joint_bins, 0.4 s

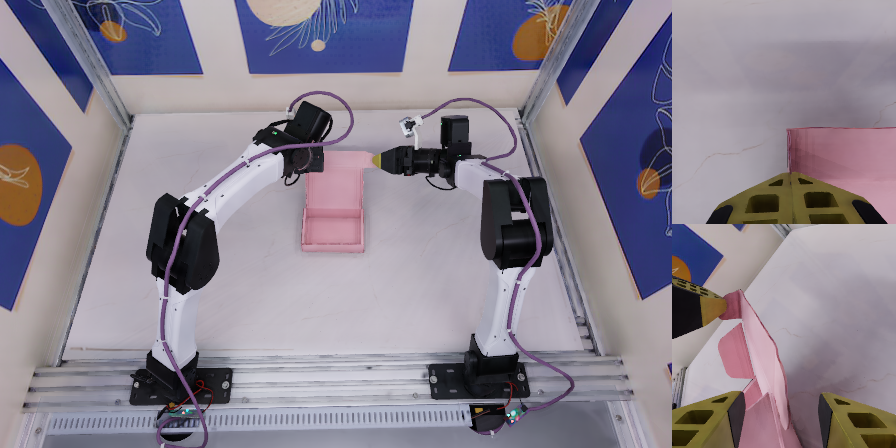R joints 4 119 79 1 -65 9, 480 -122 138, 27 93 -27, 62 -38 -69, 41. L joints -33 119 107 -45 -18 -25, 474 57 155, 61 -1 -80, -3 -100 -1, 0. Camera -179 -11 955, 51 -1 -86, -2 -100 0

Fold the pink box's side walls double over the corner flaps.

129 126 127 128 130 128 51 128 128 128 128 128 128 0
